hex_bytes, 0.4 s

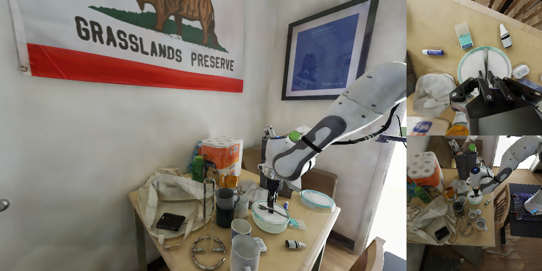R 330 478 627, 4 100 0, -53 2 -85, 23. Camera 563, 0 20 98, 100 -2 0

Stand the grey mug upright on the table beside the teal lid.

7F380B4D57F47E68F3BF0
